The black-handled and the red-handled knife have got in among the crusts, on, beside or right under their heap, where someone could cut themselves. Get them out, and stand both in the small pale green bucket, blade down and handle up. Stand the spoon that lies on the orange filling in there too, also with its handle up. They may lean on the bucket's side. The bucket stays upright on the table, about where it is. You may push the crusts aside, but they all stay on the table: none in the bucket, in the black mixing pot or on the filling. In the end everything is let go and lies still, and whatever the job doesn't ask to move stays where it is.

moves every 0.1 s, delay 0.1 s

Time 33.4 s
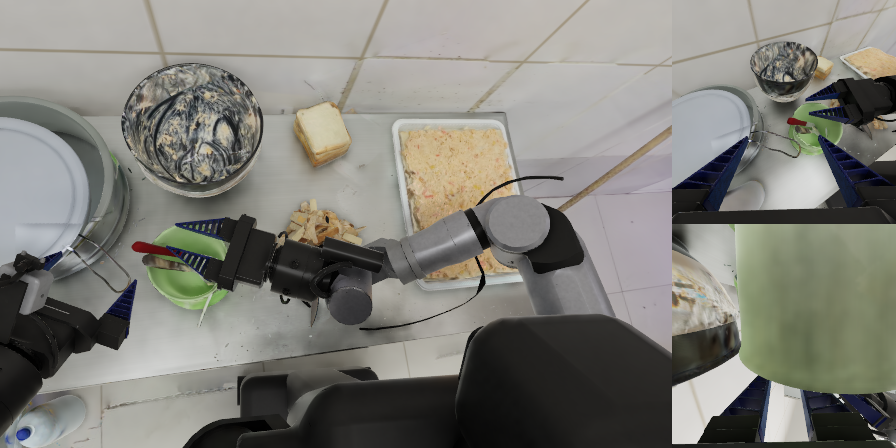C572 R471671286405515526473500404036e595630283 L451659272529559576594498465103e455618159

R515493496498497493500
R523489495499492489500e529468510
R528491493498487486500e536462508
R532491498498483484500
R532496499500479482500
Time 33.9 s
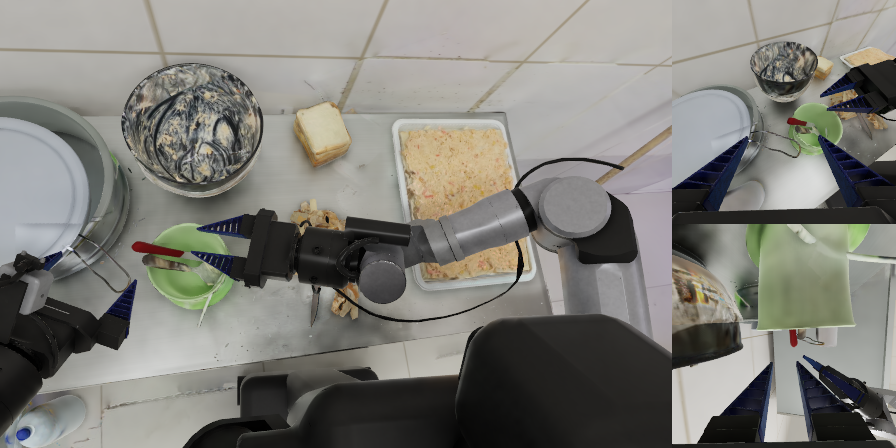C572 R481669283407534511488499401036e605618286 L451659272529559576594498465103e455618159

R531499504502477482500
R530502507503476482500
R530503509504476482500
R529502510506477483500
R528503508508477484500
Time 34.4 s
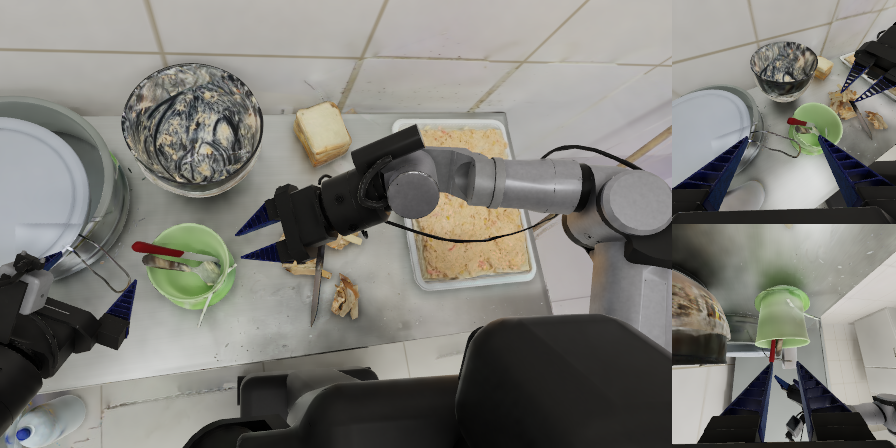C572 R499672283428565475532500405036e613609286 L451659272529559576594498465103e455618159

R528504506509476484500
R530507507511477484500
R531509508513477485500
R533513507515477485500
R534514507516477486500
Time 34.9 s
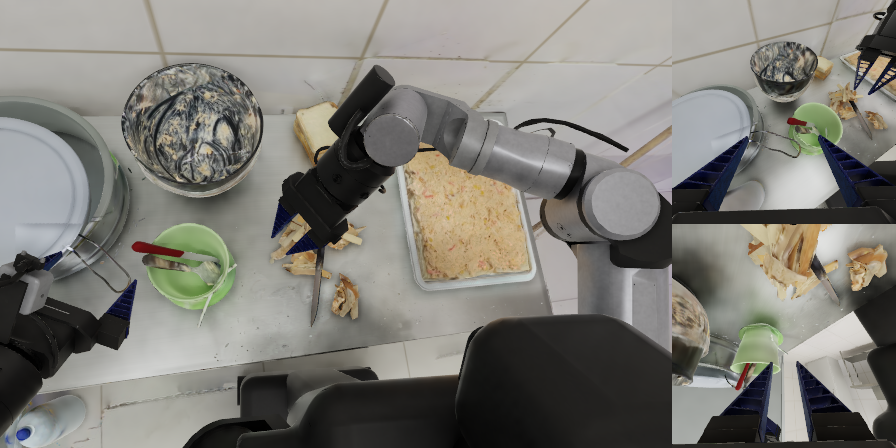C572 R515676285464587466570500429036e601604285 L451659272529559576594498465103e455618159

R534515506517477487500
R535515505517477488500
R531518502518476490500e501494499
R528521503519476492500e504497500
R518521499516478495500
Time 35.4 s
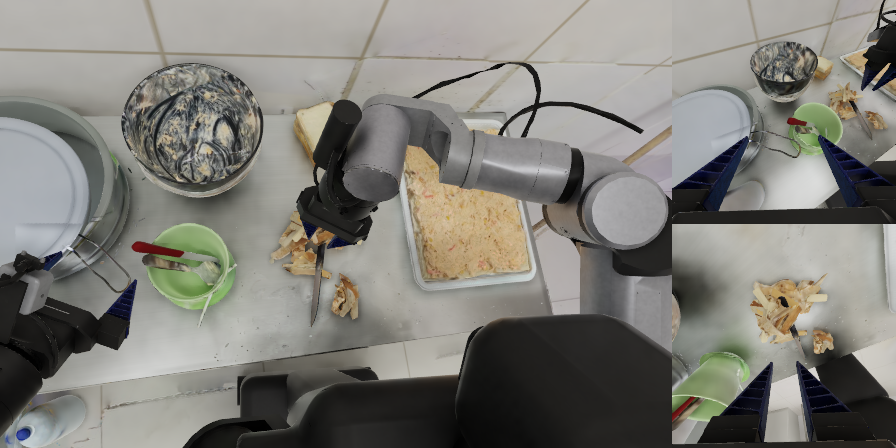C572 R533685288495599488593500464036e596598283 L451659272529559576594498465103e455618159

R512521499515480496500
R506518499512485497500
R503515498508489498500e498509502
R501508499504495499500e501510503
R499503496
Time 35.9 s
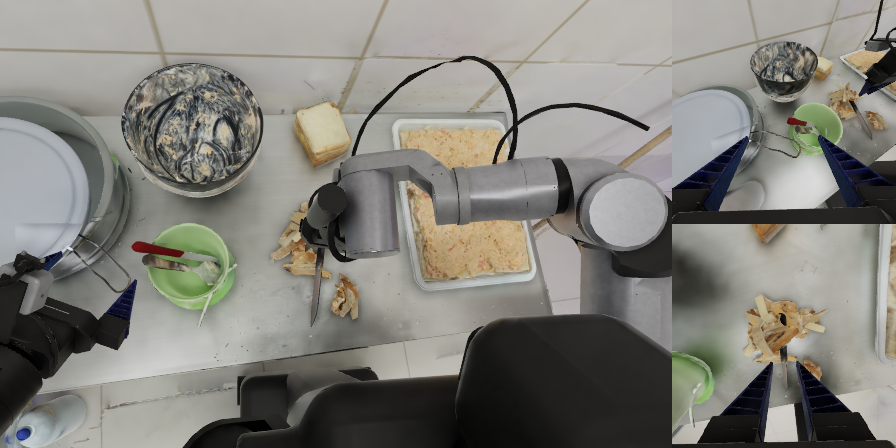C572 R537694289501599510600500490036e596597283 L451659272529559576594498465103e455618159

R498500499
hold
hold
R499506500
R499513500
R500525500
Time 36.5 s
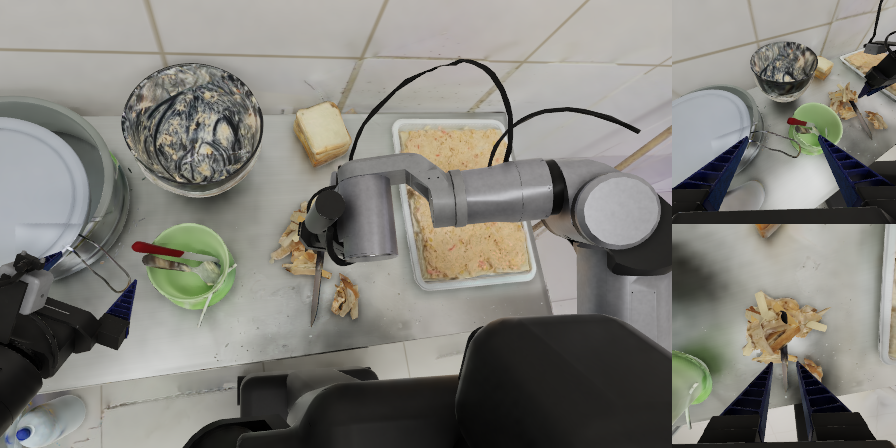C572 R537696288501599510600500491036e596600283 L451659272529559576594498465103e455618159

R500532500
R501530500e499524504
R501525501e501523503
R500516500
R500510499
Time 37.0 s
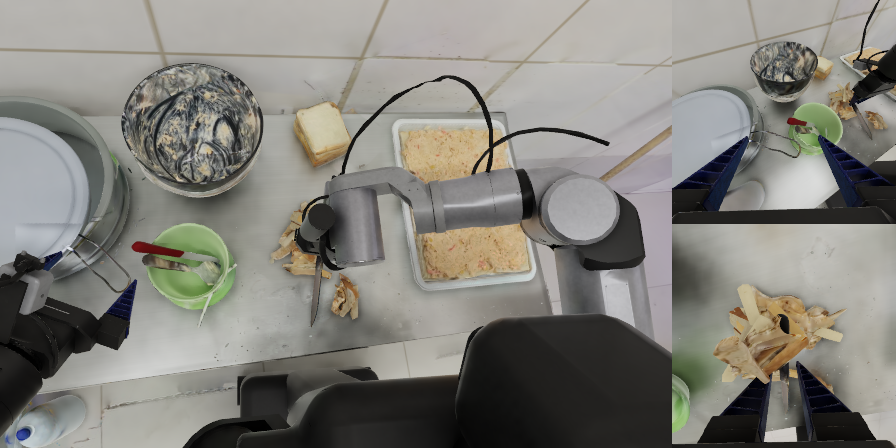C572 R537709289501599510600500491036e594609284 L451659272529559576594498465103e455618159

R500505501500500501465
R500503500500499500465
R501501500500499500478
R501500500500500500486
R501500500500500500486
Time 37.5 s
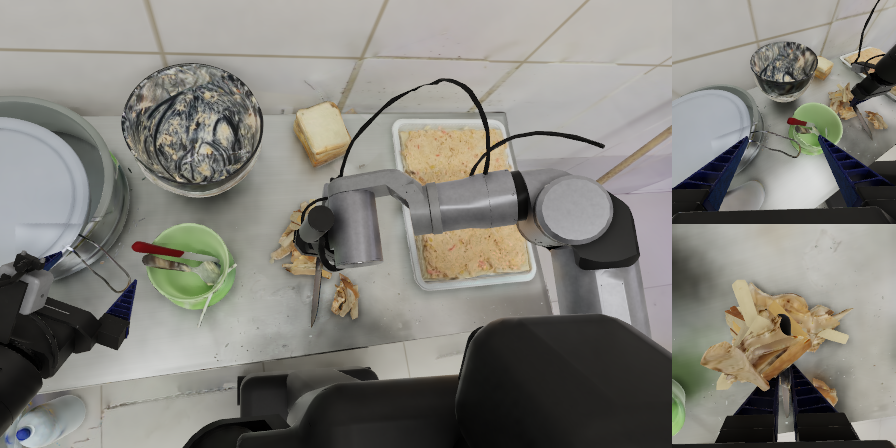C572 R537710289501600510600500491016e594610285 L451659272529559576594498465103e455618159

R500500501500500500486
R501500495498500500490
R501499490495500500490
R502497481490500501490
R503496475487501501490
R506493473489500501490
R509489472492499501490
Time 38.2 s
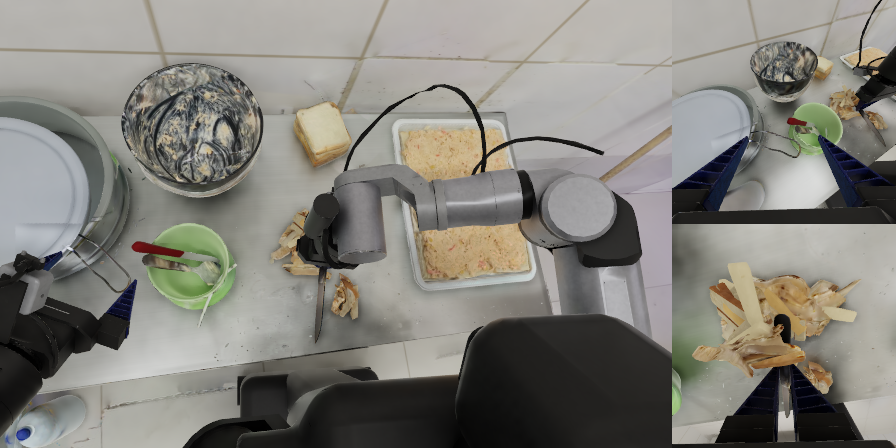C572 R538709280500600496600500491016e597611285 L451659272529559576594498465103e455618159

R511478477497498500490
R510469483502497500490e514483500
R506469491505496501490e511483499
R504473495504496501490
R501485498503498500490
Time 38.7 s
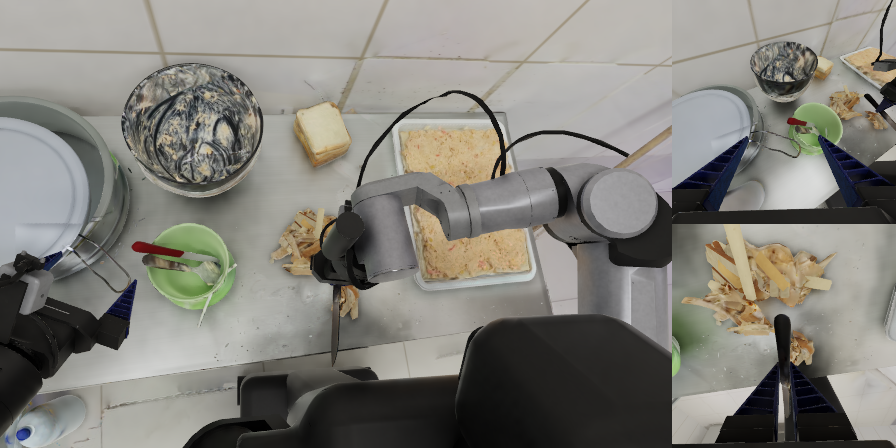C572 R543698272500600495600500495016e603606286 L451659272529559576594498465103e455618159

R499494499
hold
hold
hold
R495493503501496500490
R489486505503492500490
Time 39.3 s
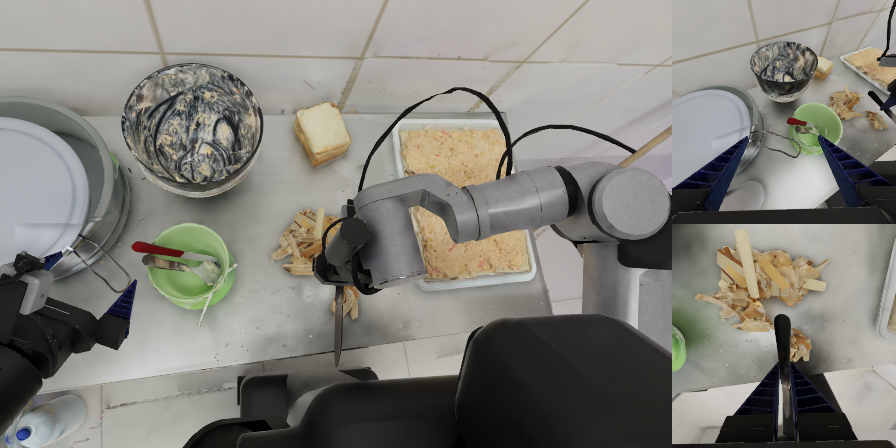C572 R543695271500600497600500497016e603603285 L451659272529559576594498465103e455618159

R479474511506486501490
R474467514507481501490
R469458520509478502490
R467453524510475503490e483492494
R467450528510474505490e488496496
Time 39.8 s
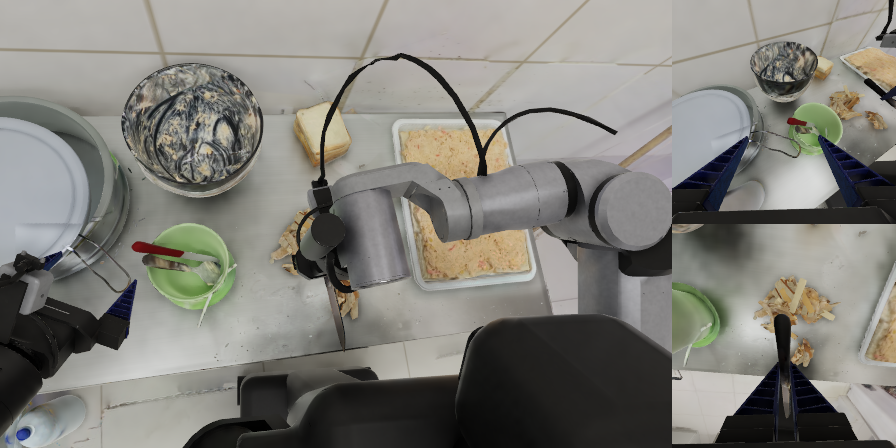C572 R532679279498600509595499530016e595596282 L451659272529559576594498465103e455618159

R468451527509474506490
R468453527510475508490
R466455525510475509490
R461461523511477511490e495504500
R456466521511479514490e495510502
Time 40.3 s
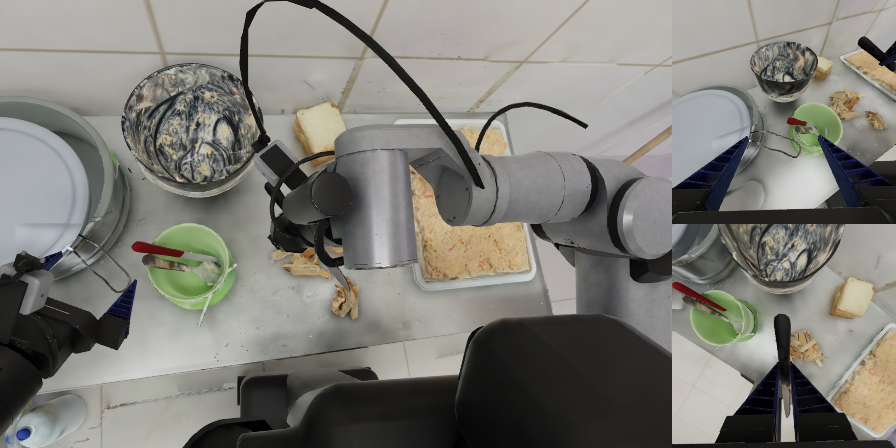C572 R515656293478595522570499571016e591592280 L451659272529559576594498465103e455618159

R452476510509479516490
R448478508510481518490
R447482498510481519490
R448483491509481520490e500523506
R450488484507482521490e501530507
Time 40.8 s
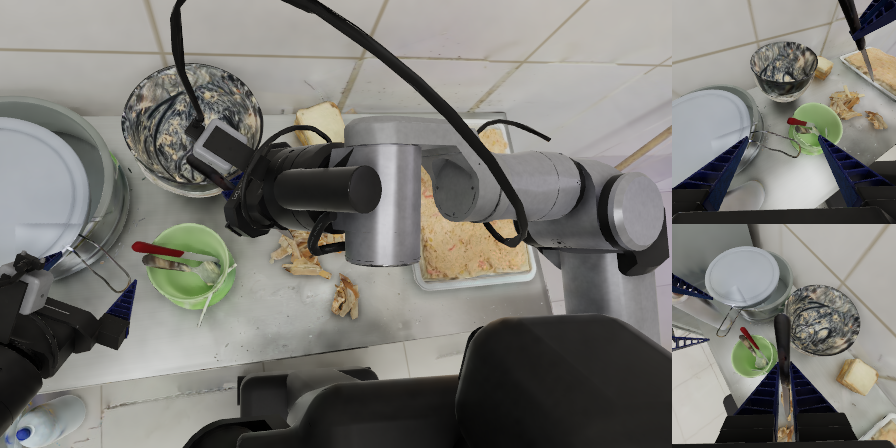C572 R489643297442577526540499592016e590598281 L451659272529559576594498465103e455618159

R451493479505484523490
R460506480504488520490
R468518482503491517490
R478532487502494511490
R486542490500497507490
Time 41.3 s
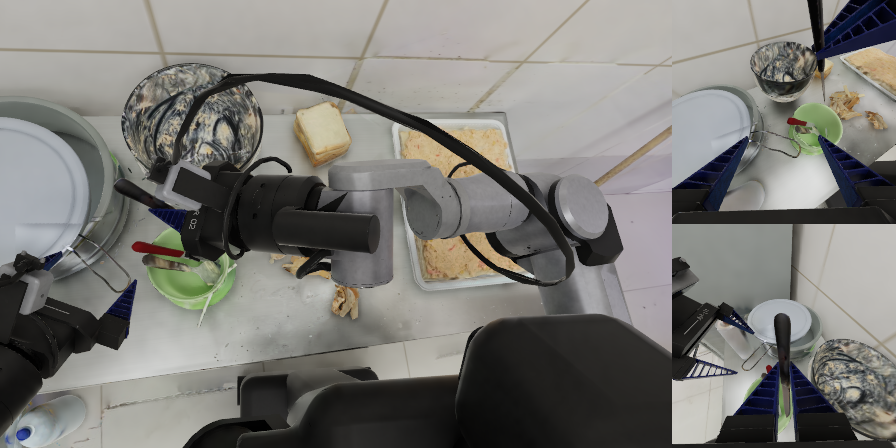C572 R467644289414549516518499598016e591615284 L451659272529559576594498465103e455618159

R494549495499499503490
R499553497
R501547499
R501542500
R500531500
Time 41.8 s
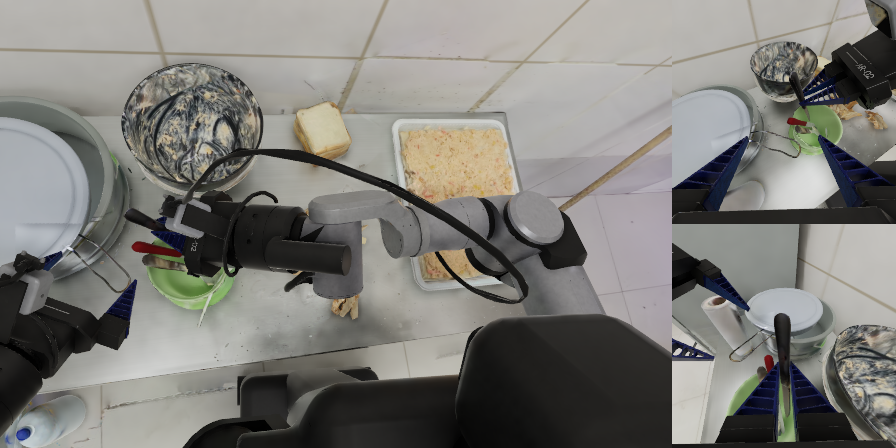C572 R465667288412545514516500599016e591631282 L451659272529559576594498465103e455618159

R501524500
R500514500e501501500
R500511500e500497501
R500504502
R501502502
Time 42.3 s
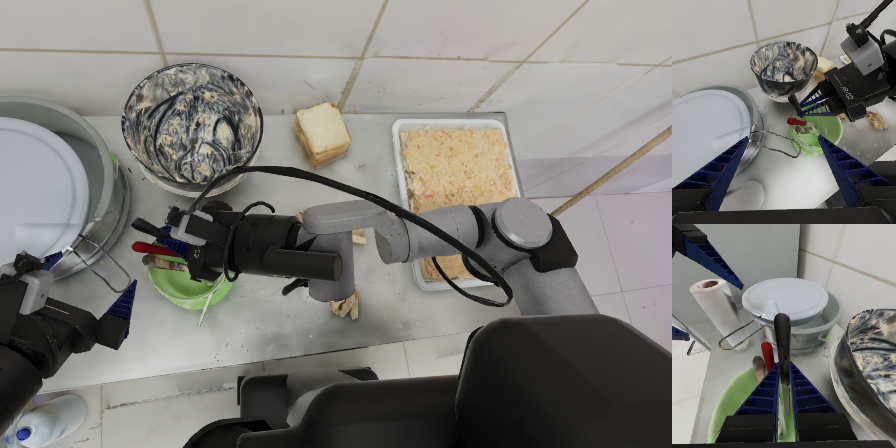C572 R465676287412546514516501599016e591635281 L451659272529559576594498465103e455618159

hold
hold
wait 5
R500500500500500501524
R500500500500500500524
R500501500500500500519
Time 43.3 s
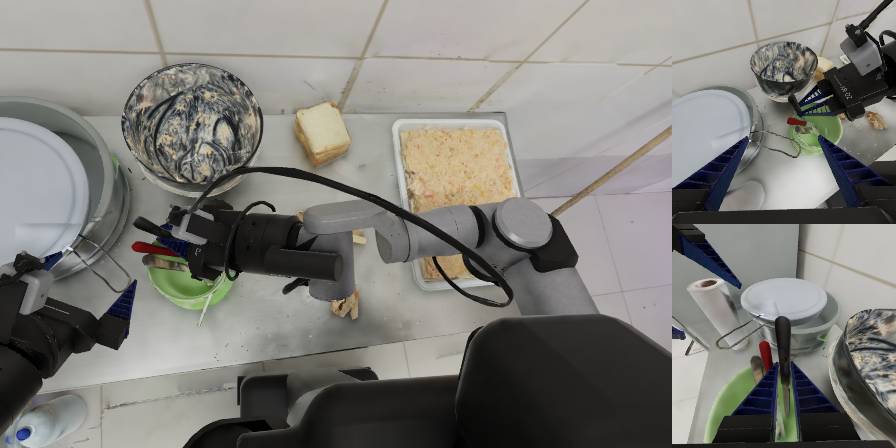C572 R465676287412545514516500599027e591635281 L451659272529559576594498465103e455618159

hold
hold
hold
hold
R506494499
R511487498
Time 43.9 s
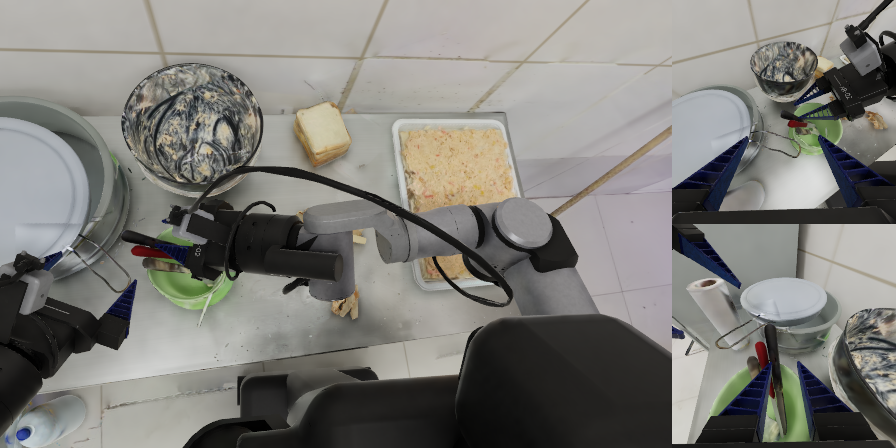C572 R465676287412545514516500599038e592635281 L451659272529559576594498465103e455618159

R520475497
R526467495
R528463494
R528463493
R522470495
